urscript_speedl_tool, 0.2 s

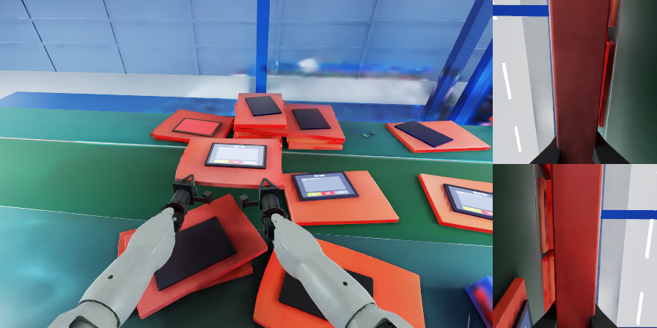R 66 620 681, -10 -2 99, -1 -100 -2, 15. L -215 620 705, 16 -1 99, 0 100 1, 15. Base. Camera 750, -1 62 79, 100 1 0

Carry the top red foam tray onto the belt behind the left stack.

speedl(in_tool([0.000, 0.000, 0.000, 0.00, 0.00, 0.00]), a=5) # right
rq_move(255) # right
speedl(in_tool([0.000, 0.000, 0.000, 0.00, 0.00, 0.00]), a=5) # left
rq_move(255) # left
set_base([0.047, 0.014, 0.01])
